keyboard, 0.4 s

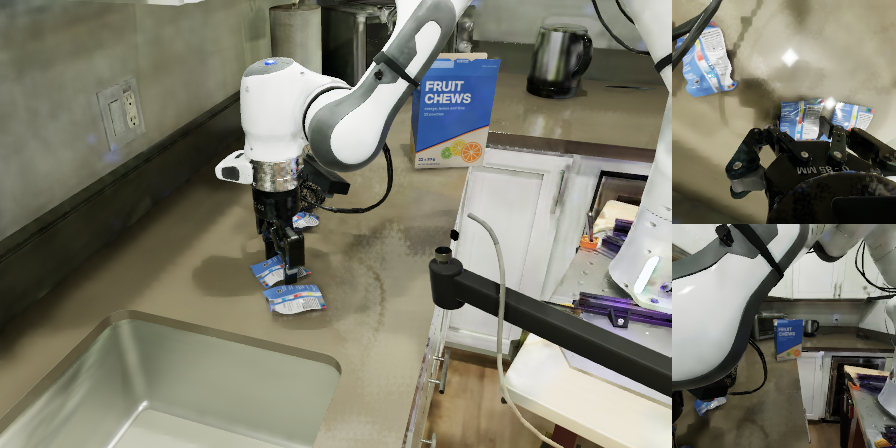R -94 535 740, 0 100 0, 48 0 -87, 74. Camera 540, 0 52 86, 100 0 0

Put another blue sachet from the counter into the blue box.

> x4
